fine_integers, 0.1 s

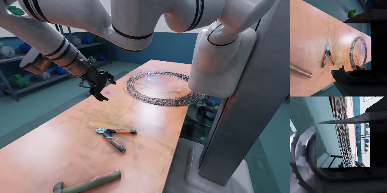R 15 -423 3, 81 -40 -44, 39 -19 90, 61. L 324 330 260, 0 -62 -78, 1 -78 62, 62. Camera 29 631 472, 37 -77 -52, -90 -43 0
1546,-42333,294,17778,11065,6869,6127,32419,33006,25953,24729,121,-51,6176

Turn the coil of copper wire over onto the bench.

2288,-41868,192,17779,11137,7023,6169,32410,33025,25939,24735,135,-44,6200
